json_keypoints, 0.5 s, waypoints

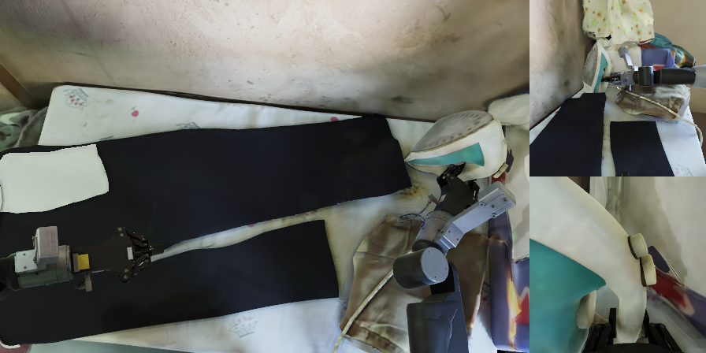R 512 -340 47, 84 -44 -33, -53 -78 -32, 27. L 277 222 146, 30 -92 -27, -95 -31 1, 0. Camera 171 29 948, 30 3 -95, 11 -99 0
{"right": {"points": [411.1, -287.7, 86.9, 524.2, -321.5, 54.9, 499.0, -358.7, 39.9]}, "left": {"points": [241.3, 332.2, 178.5, 267.8, 219.2, 146.6, 286.8, 225.5, 146.3]}}

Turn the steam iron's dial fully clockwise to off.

{"right": {"points": [414.2, -291.1, 85.2, 530.5, -321.6, 56.0, 497.9, -367.8, 36.1]}, "left": {"points": [241.4, 332.2, 178.6, 267.8, 219.2, 146.6, 286.8, 225.5, 146.3]}}
